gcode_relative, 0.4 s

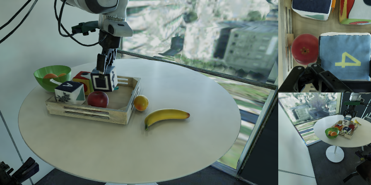R 605 37 124, -8 17 -98, 91 42 0, 72. Camera 166 -416 398, 72 48 -50, 57 -82 3

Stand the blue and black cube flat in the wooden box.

G91 G1 X-2.0 Y3.4 Z-31.2 A-0.3 B0.3 C0.0 S31.8
